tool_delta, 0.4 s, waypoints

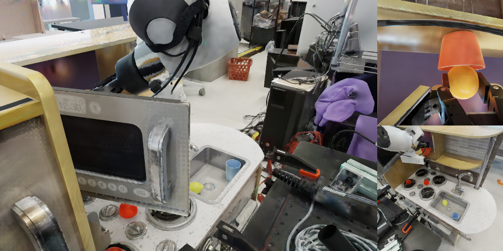R -212 220 520, -83 50 24, -27 1 -96, 38. Camera 524, 0 48 88, 100 0 0

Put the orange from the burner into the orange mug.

R499500504500498500522
